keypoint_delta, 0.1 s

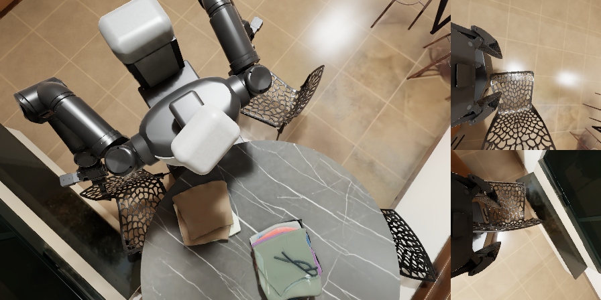R -607 1160 60, -29 95 -11, -32 2 95, 92. L 124 1154 738, 19 95 24, 82 -2 -57, 92. Camera 1203, 0 98 18, 100 0 0

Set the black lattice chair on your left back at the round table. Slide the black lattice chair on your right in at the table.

R500500500500500500500500500 L502500500
